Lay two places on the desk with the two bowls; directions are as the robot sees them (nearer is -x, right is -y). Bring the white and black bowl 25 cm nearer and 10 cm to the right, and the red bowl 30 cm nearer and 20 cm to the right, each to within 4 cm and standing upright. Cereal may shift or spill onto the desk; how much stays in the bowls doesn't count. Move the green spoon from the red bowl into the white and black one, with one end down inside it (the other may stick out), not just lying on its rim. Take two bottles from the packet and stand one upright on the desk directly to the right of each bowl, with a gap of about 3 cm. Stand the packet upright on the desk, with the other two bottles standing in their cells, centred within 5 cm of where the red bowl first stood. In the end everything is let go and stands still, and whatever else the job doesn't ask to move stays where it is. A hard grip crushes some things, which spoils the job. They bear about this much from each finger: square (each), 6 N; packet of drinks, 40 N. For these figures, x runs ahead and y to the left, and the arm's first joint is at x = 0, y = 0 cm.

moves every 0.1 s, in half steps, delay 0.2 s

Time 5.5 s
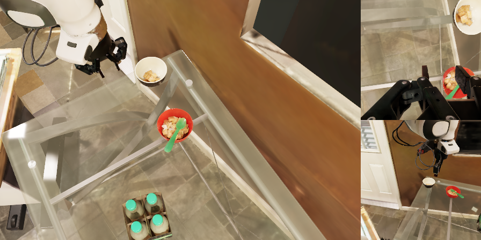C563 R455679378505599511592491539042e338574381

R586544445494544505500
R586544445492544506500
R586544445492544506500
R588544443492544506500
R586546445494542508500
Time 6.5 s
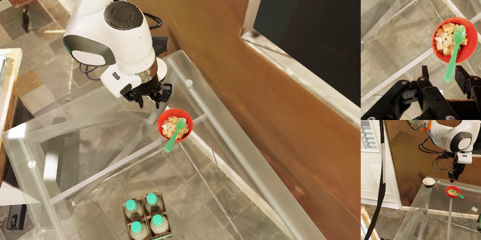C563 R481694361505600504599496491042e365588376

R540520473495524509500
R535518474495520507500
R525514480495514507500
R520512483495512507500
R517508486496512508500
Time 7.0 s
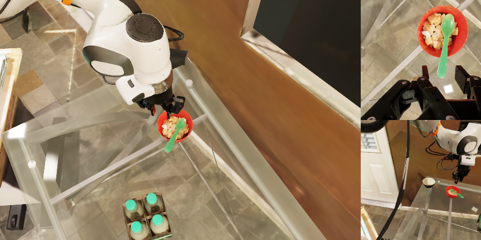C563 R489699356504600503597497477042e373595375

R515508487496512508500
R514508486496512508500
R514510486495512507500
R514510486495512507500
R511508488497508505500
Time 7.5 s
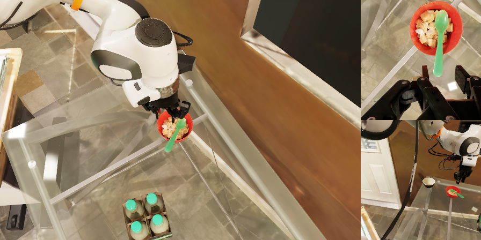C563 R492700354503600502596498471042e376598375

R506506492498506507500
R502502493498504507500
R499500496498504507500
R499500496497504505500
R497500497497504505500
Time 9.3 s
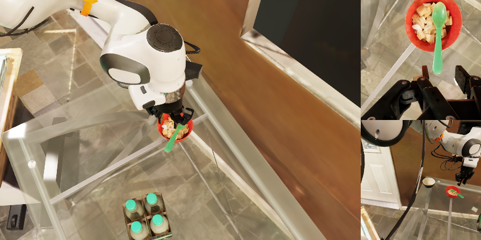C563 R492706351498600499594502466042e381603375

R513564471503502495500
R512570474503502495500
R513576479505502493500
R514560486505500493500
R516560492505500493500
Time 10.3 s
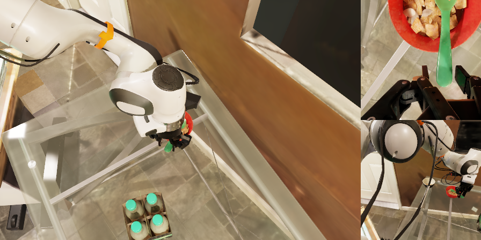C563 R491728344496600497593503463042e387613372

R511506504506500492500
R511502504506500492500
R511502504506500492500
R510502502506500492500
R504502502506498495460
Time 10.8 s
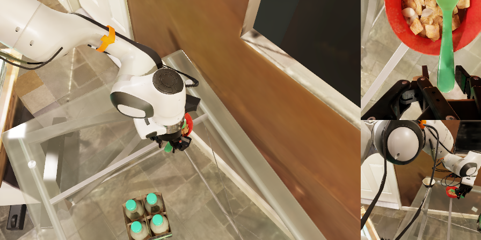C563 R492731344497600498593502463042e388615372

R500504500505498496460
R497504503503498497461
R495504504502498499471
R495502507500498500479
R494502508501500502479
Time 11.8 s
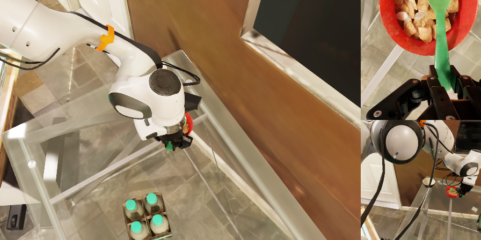C563 R495725345502600500594498465021e386612373

R479422569491458505490
R476452572488450505490
R476470572485448504490
R480474573485448504490
R486474574486448501490
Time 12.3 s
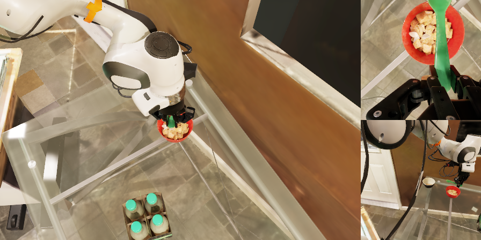C563 R495711357503600500599497485021e381604376

R491472577486446499490
R491470577485446497490
R491472574485446497490
R492472572486446496490
R493474568486444496490
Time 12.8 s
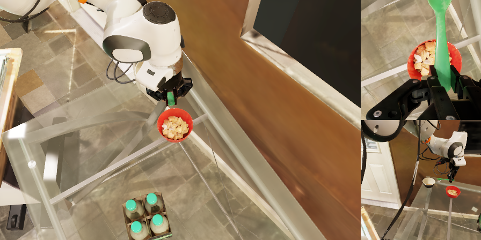C563 R494709375504600496598497519021e379600382

R495476563486444496490
R494478559483446496490
R496480558483446496490
R496482555485446494490
R498482551486444496490
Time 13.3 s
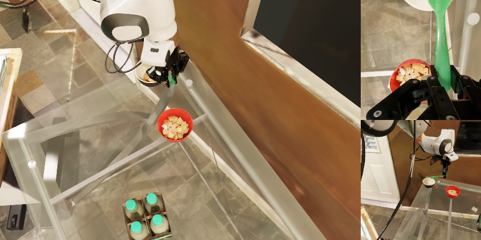C563 R494707391509599494585496553021e376598386

R497490541486444496490
R500500531485446494490
R498526520486458496490
R499544511489470496490
R502552506490480498490
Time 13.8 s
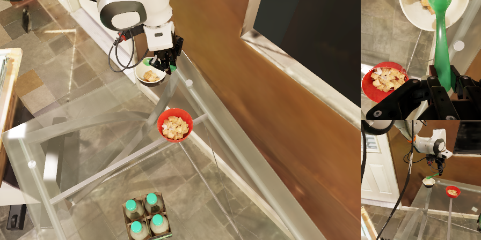C563 R493708403514599493560497580021e376597388

R507550502490486498490
R512540498492490496490
R513530497492494496490
R514524491493496498490
R514518489493498498490
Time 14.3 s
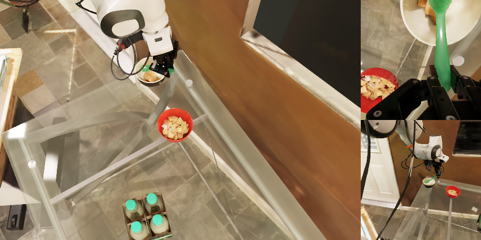C563 R492717406515599493552498585021e377599389

R514516489493498498490
R515516487492500496490
R515516487492500496490
R515516487492500496490
R514512486492500496490
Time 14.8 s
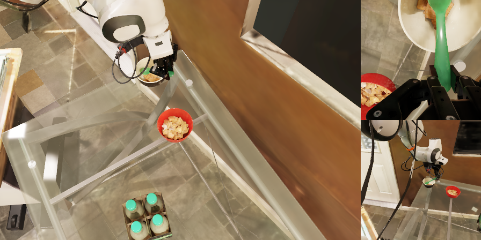C563 R492722406515599494551498586021e379601389

R516504484492500496490
R516500484492500496490
R514496483492502496490
R514496483492502496490
R514496483492502496490
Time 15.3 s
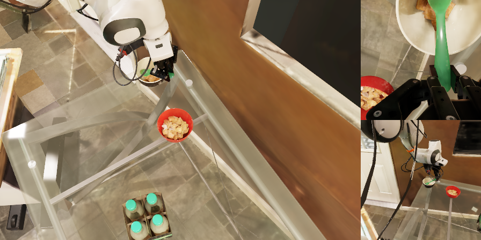C563 R492724406515599494551498586021e380602389

R513496487493502498490
R511496494
R510498500
R508498501
R506500501
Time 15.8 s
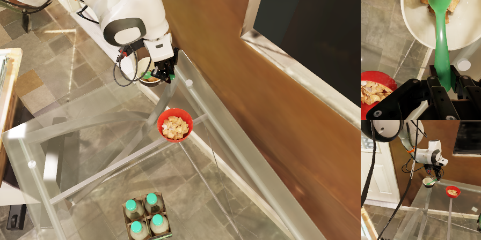C563 R493723404516598491551500586021e380602390

hold
hold
R496502498
R496500498
R496500498
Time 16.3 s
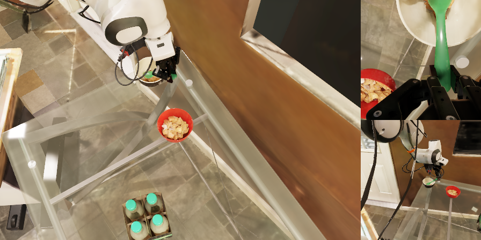C563 R494723405517598490551499586021e380603390

hold
hold
hold
R498498501500500500517
R498498501500500500517
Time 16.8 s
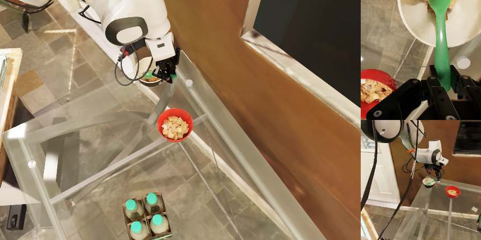C563 R494723404516598490552500586021e380603390

R498498501500500500517
R498498501500500500509
R484452506
R469404510
R443398506508498504500
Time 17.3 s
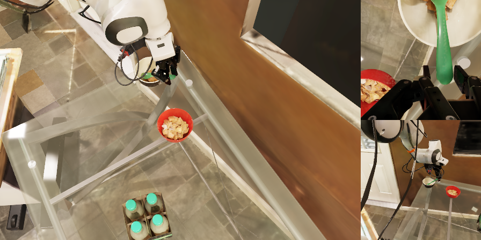C563 R494723404516598490552500586039e379601390

R414408503517498504500
R390450495526496507500
R381486487530496509500
R390506482529496507500
R408510485525496502500
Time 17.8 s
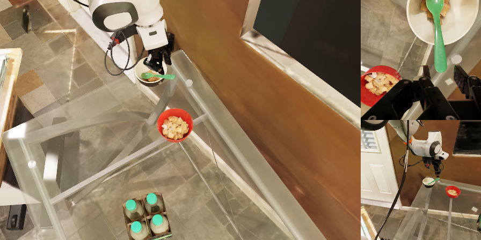C563 R485710405513599497552496585039e371593388

R431506495520496499500
R443502500516496497500
R452500501515496496500
R459498500515496496500
R462496498515496496500
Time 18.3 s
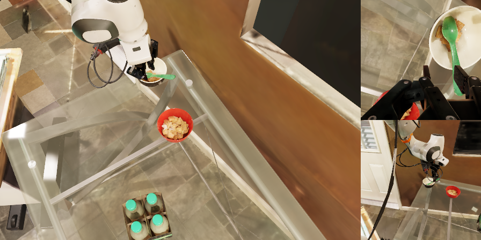C563 R474713402509599507552489585039e366588383

R466496497512498495500
R468496495512498495500
R469496497511498494500
R472494497511498494500
R479492497508500494500
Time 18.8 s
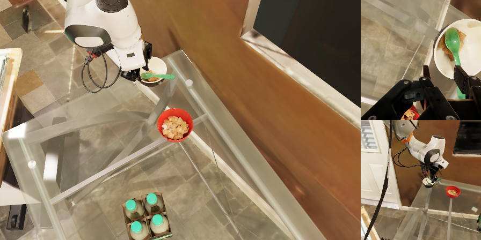C563 R469714402507599513551485585039e364587382

R483492496505500493500
R487490497505500493500
R489490499505500493500
R489490499505500493500
R490492498505498493500
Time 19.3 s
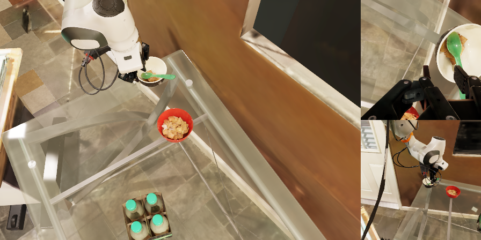C563 R468714402507599515551484584039e363586381

R489492496503498495500
R492494496
R494496499
hold
hold
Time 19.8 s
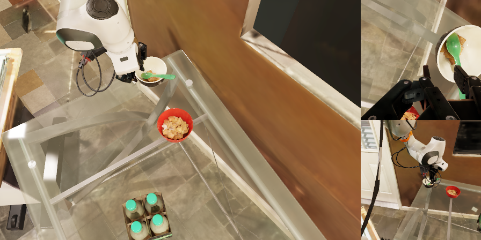C563 R466713401509598517550481584039e361585381

R504502502
R506502501
R506502501
R506502501
R506502501
R506502501
R506502501
R511524507
R516546513
R518566516
R519580520
R521582519
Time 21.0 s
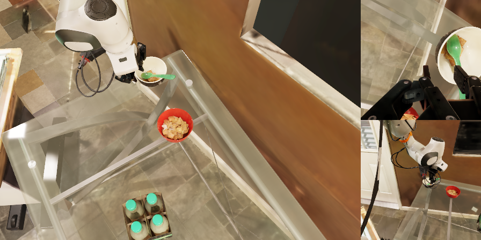C563 R466716402510598517550480584039e363586381

R521580516
R517564512
R515550506
R511532501
R509518498
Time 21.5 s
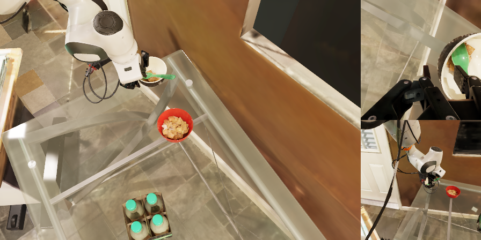C563 R467728405509598519550479584039e370591380

R509508498
R509506498
R509506498
R507506496
R507506496494500499462
R507508496494500499462
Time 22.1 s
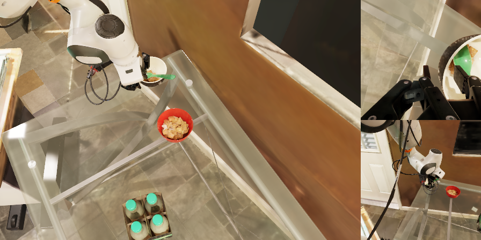C563 R467730406509598519550479584039e371593380

R504506499497502500465
R503506500498502501475
R502502499500502500484
R502500499500502500494
R493472495500500500495
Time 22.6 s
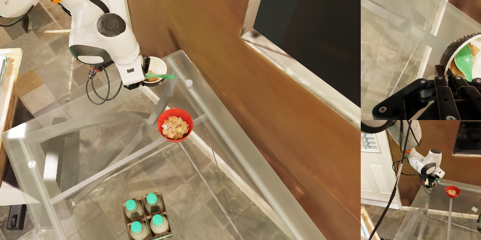C563 R468731406509598517550481584005e372593382

R486442493500500500495
R461436478500500500495
R435434465
R405446454
R384460447
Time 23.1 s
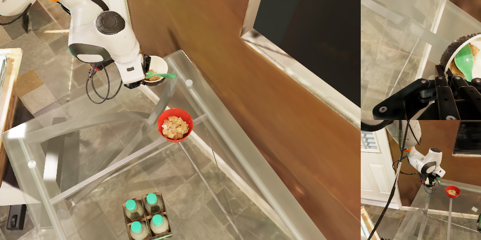C563 R469728404511598516550481584005e370592381

R378468450
R379472454
R382472457
R386472459
R388472458
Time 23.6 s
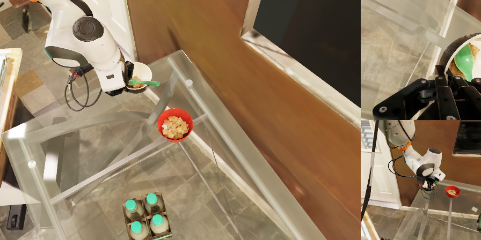C563 R452726394508598516552483584005e360584380

R388472455
R391472455
R392472454
R392472454
R394472455499496496495
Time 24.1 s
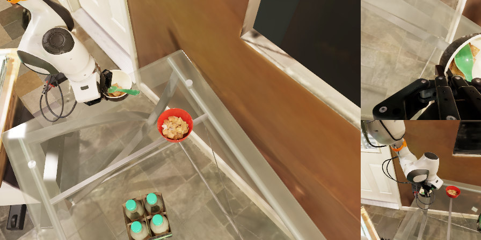C563 R436726386507598517552482584005e350579379

R392474454499498496495
R395476454498498494495
R402478453499498493495
R419480461499498493495
R436492470498498494495
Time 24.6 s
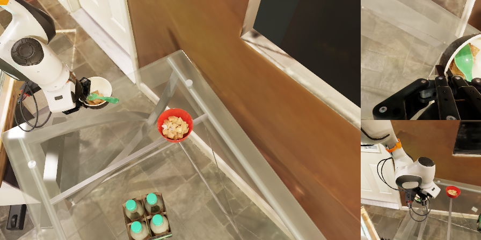C563 R422725379507598517552482584005e341575381

R453502477498498494495
R462510482499496496495
R469512484
R475512485
R479512487
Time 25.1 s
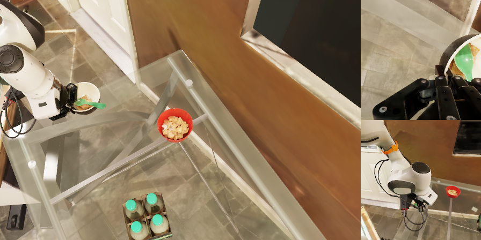C563 R412727375508598516551482584005e337574381

R483508488
R484508490
R487510490
R488510492
R489506493
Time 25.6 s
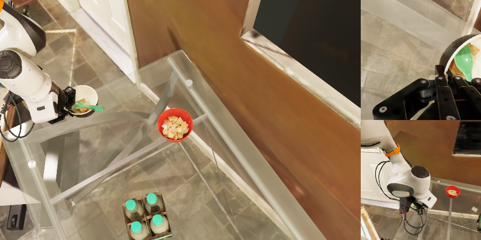C563 R411730374508598517551482584005e339574380

R491502495
R492498496
R492498496
R492498496
R492498496
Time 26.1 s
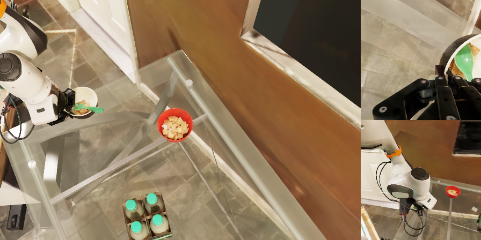C563 R411731373508598516551482584005e341575380

R493498498
R493496498
R493496501
R493496501
R493496501
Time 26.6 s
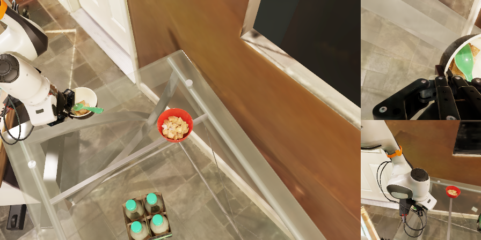C563 R410731373509598517550481584005e341575380

R494496499
R494496499
R497496500
hold
R503496500
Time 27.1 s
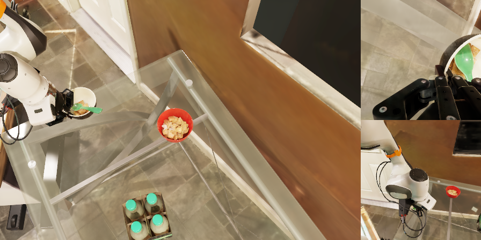C563 R409731373509598516550481584005e340575380

R506496501
R506496501
R506496501
R504498502
hold
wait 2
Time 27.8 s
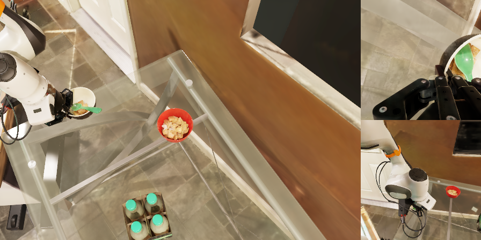C563 R409731373509598516550481585005e339574380

R501500502500502500528
R501498502500502500528
R501498502500502500526
R501502502500502500517
R493456495501502502507
R488410489
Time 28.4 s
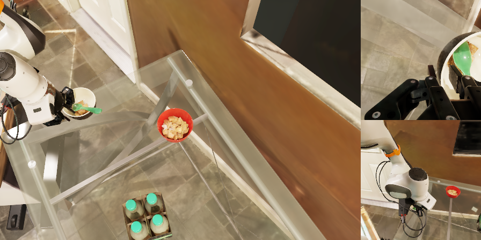C563 R410730372510598516550481585029e338574381

R508392488497492500500
R527392488493486498500
R550424501487472497500
R569456511484462500500
R582488518481454502507
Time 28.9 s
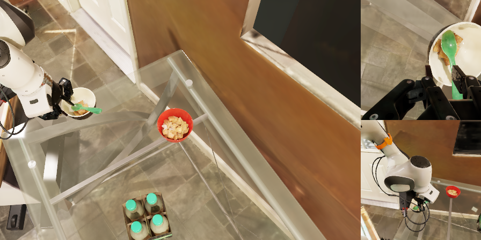C563 R413716372510598515545482587033e327572384

R592506523481450502507
R599520522483450504506
R603526521483450504500
R607528520484452503500
R610528518484452503500
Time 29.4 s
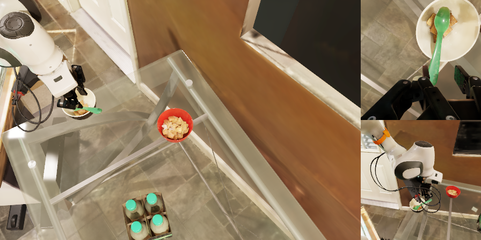C563 R427710375509599505517494598040e330572384

R612528517484452503500
R613528518484450503500
R612528517484452503500
R611530515484450503500
R610530511483450504500
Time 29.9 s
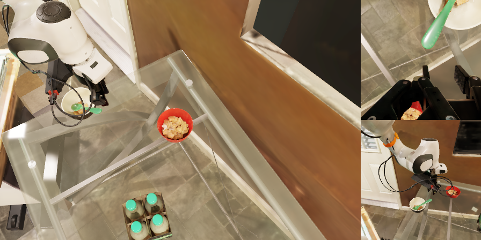C563 R445711377510599496487506599040e343576380

R609532506483452504500
R611534502483452504500
R609534501483454504500
R584534498487464503500
R576536497488468505500
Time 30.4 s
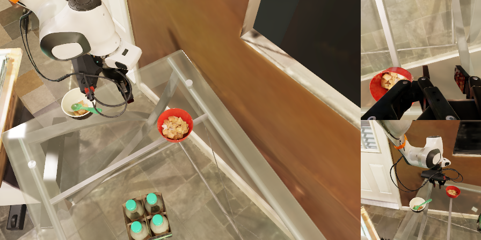C563 R462711379514598488460516590040e355581377

R567534497488470505500
R563532498488470505500
R558532501490472503500
R550534501490476503500
R542534501490480503500
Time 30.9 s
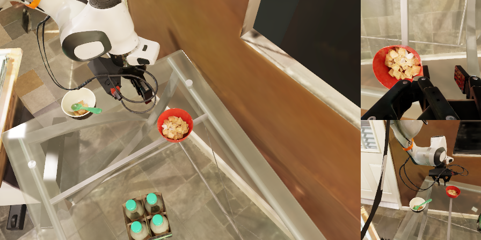C563 R474711378516598485445521581040e363586376

R537534501491482502500
R534532501493482504500
R531532500493482504500
R530532499493484504500
R527534501493486504500
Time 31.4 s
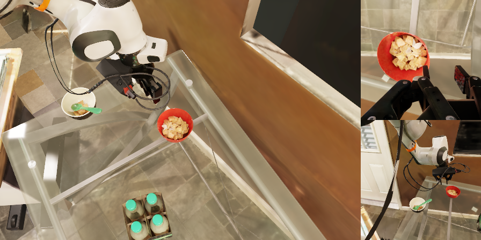C563 R480712378518597483438524575040e367589376

R520534502493488504500
R515534503495490504500
R510532502495492504500
R508532501495494504500
R507530502495494504500
